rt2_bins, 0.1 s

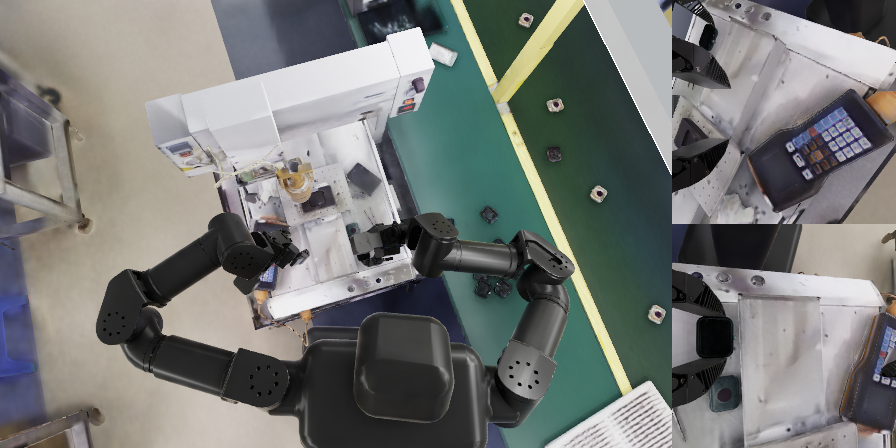R 315 31 6, -13 41 -91, 96 27 -1, 46. L 320 221 79, 25 -23 -94, 68 74 0, 56. Camera 139 101 1267, 20 1 -98, 3 -100 -1

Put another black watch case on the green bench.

0 128 128 128 128 128 128 255 128 128 128 128 128 128 103
